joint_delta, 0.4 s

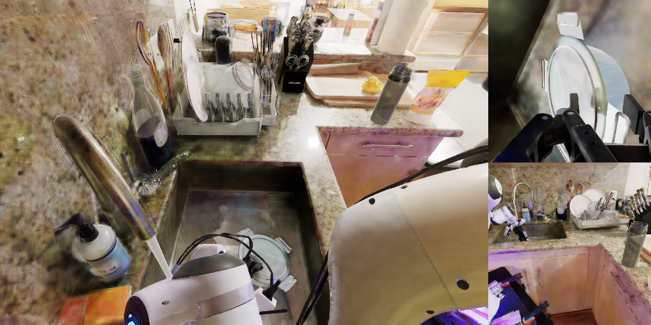R joints 62 67 -8 -63 -20 96 59, 427 444 53, 11 -68 -73, -4 73 -68, 49. Camera 247 611 669, 59 -43 -68, -58 -82 2

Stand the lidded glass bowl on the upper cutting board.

R508530489541484483499499
